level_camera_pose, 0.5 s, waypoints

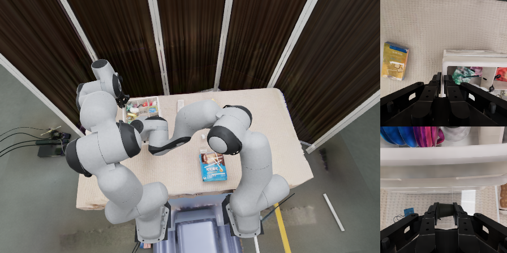R -266 1121 541, -3 95 31, 99 -2 14, 24. L -413 985 680, -1 100 1, 98 1 18, 5. Camera 1226, -2 88 48, 100 2 0
R434780385497595531599498514024 L397746420499600501598501518005

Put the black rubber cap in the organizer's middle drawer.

R430783387494594533599500516000 L398748420500600500598500518000
